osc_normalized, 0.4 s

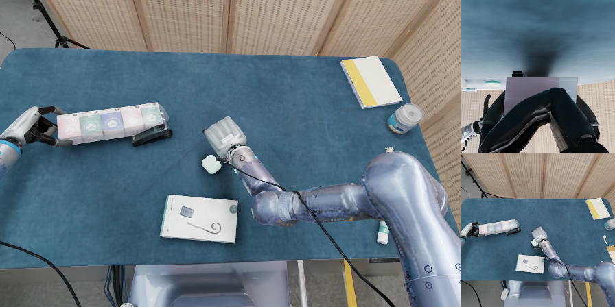R 475 -9 62, -10 12 -99, 77 64 0, 83, tips -32 83 126, -41 154 131, -40 74 83, -54 73 72, -70 70 65. L 515 410 66, 28 -83 -48, 95 31 0, 70, tips 21 84 125, 35 149 135, 38 77 89, 45 79 65, 59 73 55. Camera 150 17 748, 42 -7 -91, 1 -100 8

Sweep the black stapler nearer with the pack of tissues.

[-0.023, 0.023, -0.006, -0.021, -0.022, 0.034, -0.63, 0.000, 0.000, 0.000, 0.000, 0.000, 0.000, 0.000, 0.000, 0.000, 0.000, 0.000, 0.000, 0.000, 0.000, 0.000, 0.050, 0.015, 0.067, 0.051, 0.005, -0.006, 0.53, 0.000, 0.000, 0.000, 0.000, 0.000, 0.000, 0.000, 0.000, 0.000, 0.000, 0.000, 0.000, 0.000, 0.000, 0.000]
